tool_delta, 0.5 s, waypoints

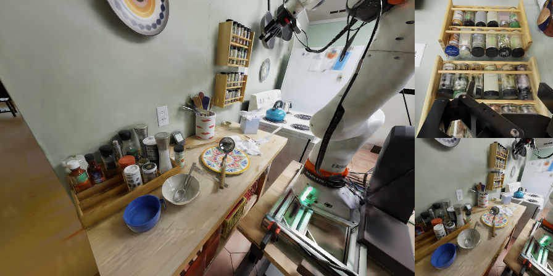R 334 -171 1039, -55 70 46, -65 0 -76, 89. Camera 457, 2 45 89, 100 -5 0

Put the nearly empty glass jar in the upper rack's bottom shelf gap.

R499498496498497500499
